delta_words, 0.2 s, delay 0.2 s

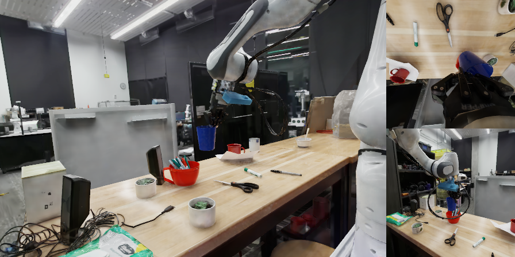R 77 97 840, -25 95 19, -77 -7 -63, 5. Camera 331, -1 10 99, 100 5 0

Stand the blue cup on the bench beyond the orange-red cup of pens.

R left 52 down 6 away 49 tipnear 2 close 5
